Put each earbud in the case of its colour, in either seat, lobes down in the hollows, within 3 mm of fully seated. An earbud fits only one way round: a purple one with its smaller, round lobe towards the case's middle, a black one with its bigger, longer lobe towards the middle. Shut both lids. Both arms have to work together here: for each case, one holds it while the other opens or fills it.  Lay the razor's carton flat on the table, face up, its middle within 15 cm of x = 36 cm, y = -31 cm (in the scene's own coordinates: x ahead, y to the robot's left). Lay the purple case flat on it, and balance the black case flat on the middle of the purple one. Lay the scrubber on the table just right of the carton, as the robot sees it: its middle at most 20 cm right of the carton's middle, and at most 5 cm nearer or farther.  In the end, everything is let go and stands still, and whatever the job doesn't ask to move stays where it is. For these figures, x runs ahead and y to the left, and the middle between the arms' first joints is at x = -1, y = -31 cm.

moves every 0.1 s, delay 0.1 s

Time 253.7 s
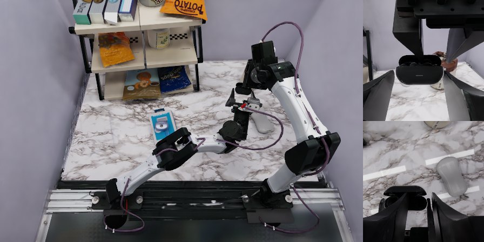C560 R573676394511572568598501482034 L567679389517461591598502482069

R504499500505500498500
R505499502503500497500
R505498503502501498500
R507497503
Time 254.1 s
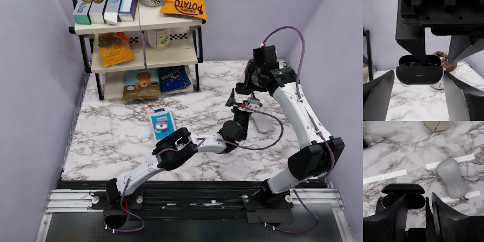C560 R574676393511570570599501484034 L567679389517461591598502482069

R508497502499502499500
R507497501
R506497501497501499500
R503497500
